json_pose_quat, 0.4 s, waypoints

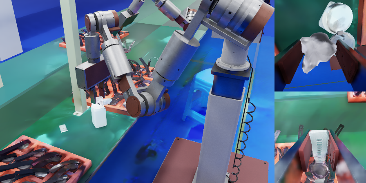R 678 -213 240, 61 1 -79, -2 -100 -3, 19. L 454 356 164, 0 -2 -100, -17 -99 2, 44. Camera -66 1113 701, 36 -79 -49, -91 -42 0
{"right": {"position": [0.678, -0.213, 0.240], "rotation": [0.011, -0.947, 0.014, -0.322], "gripper": 0.019}, "left": {"position": [0.454, 0.356, 0.164], "rotation": [0.008, 0.996, -0.085, -0.001], "gripper": 0.044}}

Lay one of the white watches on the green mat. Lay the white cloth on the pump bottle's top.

{"right": {"position": [0.686, -0.322, 0.223], "rotation": [0.009, -0.948, 0.013, -0.317], "gripper": 0.008}, "left": {"position": [0.462, 0.341, 0.170], "rotation": [0.008, 0.983, -0.185, -0.001], "gripper": 0.043}}
